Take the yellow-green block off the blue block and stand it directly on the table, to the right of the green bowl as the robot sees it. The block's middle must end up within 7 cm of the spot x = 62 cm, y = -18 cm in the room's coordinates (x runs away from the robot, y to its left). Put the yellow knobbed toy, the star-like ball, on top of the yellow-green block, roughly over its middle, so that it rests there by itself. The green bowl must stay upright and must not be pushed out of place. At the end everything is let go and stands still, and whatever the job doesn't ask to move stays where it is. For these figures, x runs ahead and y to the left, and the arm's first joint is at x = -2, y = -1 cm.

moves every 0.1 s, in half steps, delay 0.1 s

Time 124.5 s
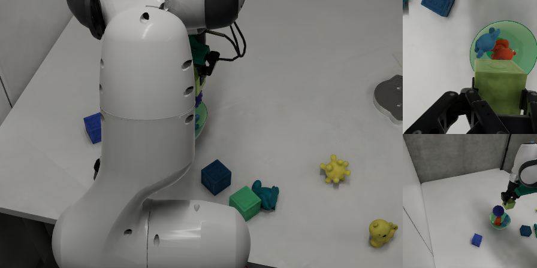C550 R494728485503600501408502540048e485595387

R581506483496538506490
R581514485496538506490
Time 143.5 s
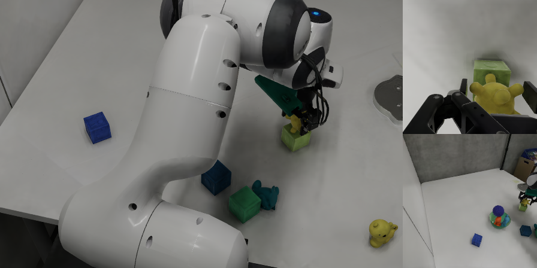C550 R558762479500600499449501586079e510621403

R498462498500500500505
R498436498
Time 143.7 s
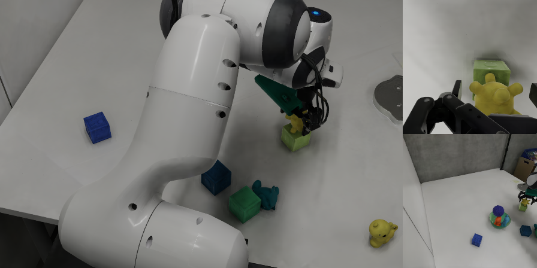C550 R558761479500600499449501586088e510621403

R498416494
R496404492
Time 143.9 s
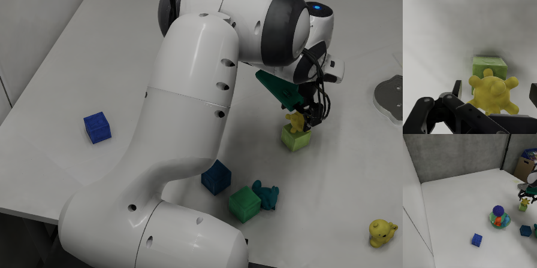C550 R558759480500600499448501586088e510619402

R493400488
R491414484
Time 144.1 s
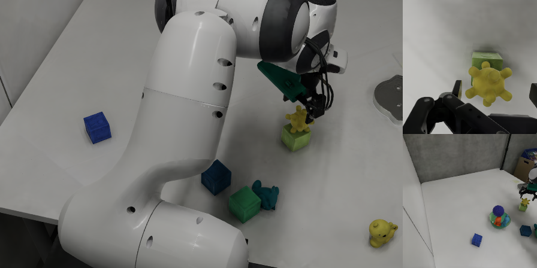C550 R559752480500600500448501586088e509616400

R489428485
R491458483
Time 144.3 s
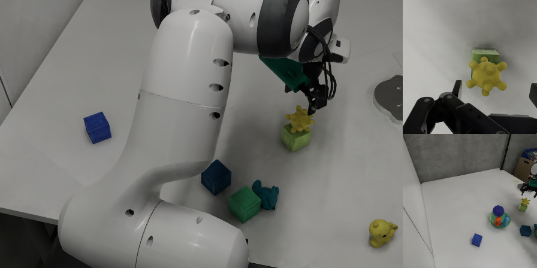C550 R559743481500600500448500586088e507611398

R491480484
R493496486
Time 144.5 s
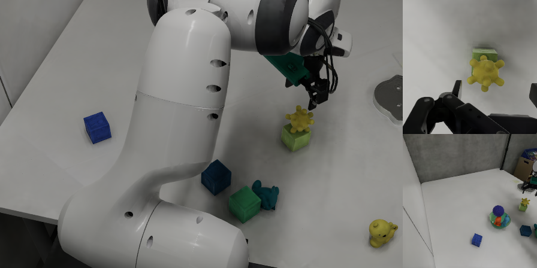C550 R559740480500600500448500586088e507609396

R493502488
R495504490
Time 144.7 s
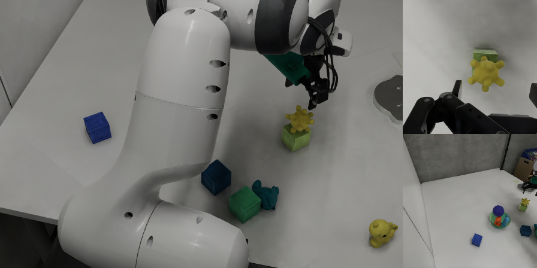C550 R558739480500600499448500586088e507608396

R496500494
hold
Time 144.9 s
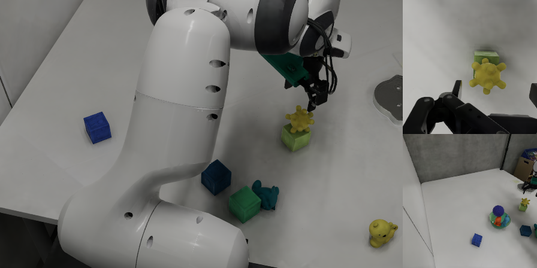C550 R558740479500600499448501586088e507608396

R500496500
R502496502
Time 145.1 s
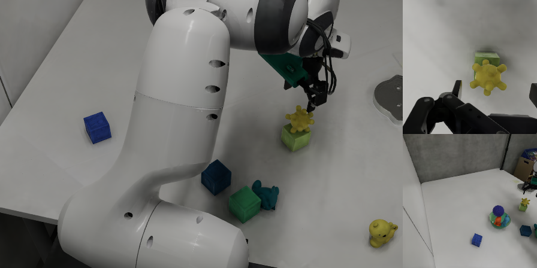C550 R558740478500600498449501586088e506608395

hold
hold
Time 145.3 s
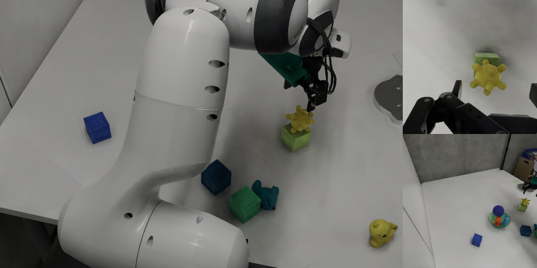C550 R558739478500600499449501586088e506607395

R502502502
R500504502
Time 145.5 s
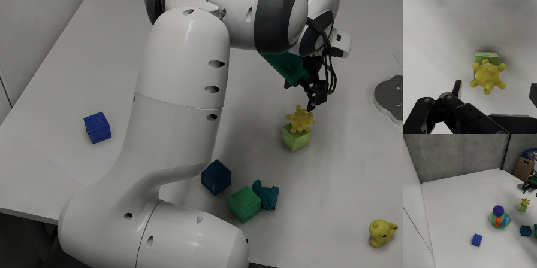C550 R558739478500600499449501586088e506607395

hold
hold
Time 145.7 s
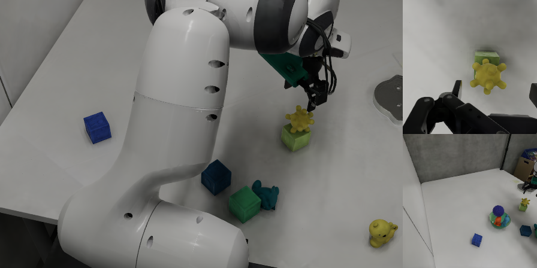C550 R558739478500600499449501586088e506607395

hold
hold
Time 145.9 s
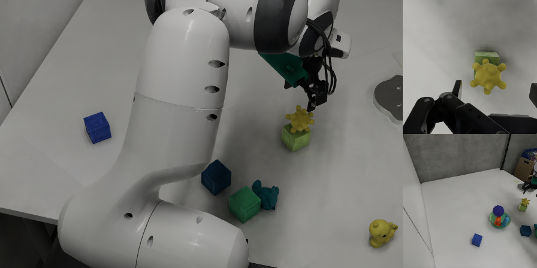C550 R558739478500600499449501586088e506607395

hold
hold
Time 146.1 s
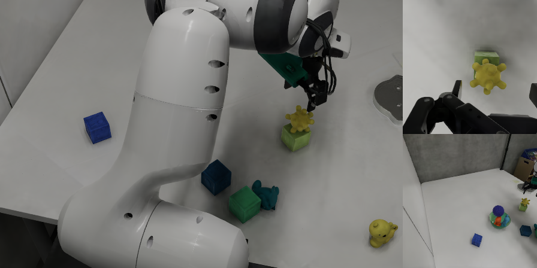C550 R558739478500600499449501586088e506607395

hold
hold
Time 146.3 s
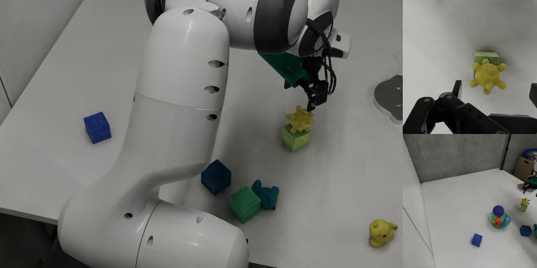C550 R558739478500600499449501586088e506607395

hold
hold
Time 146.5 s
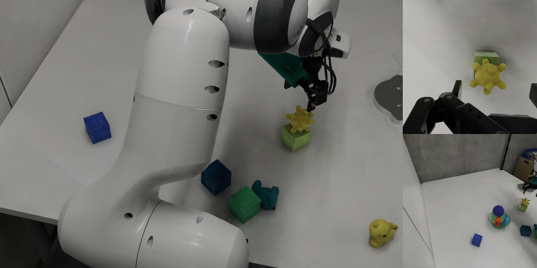C550 R558739478500600499449501586088e506607395

hold
hold
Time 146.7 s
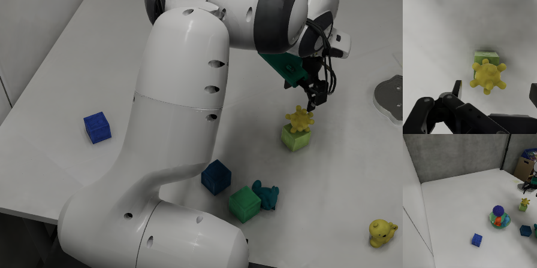C550 R558739478500600499449501586088e506607395

hold
hold
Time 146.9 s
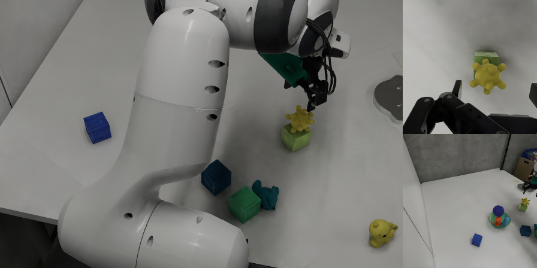C550 R558739478500600499449501586088e506607395

done
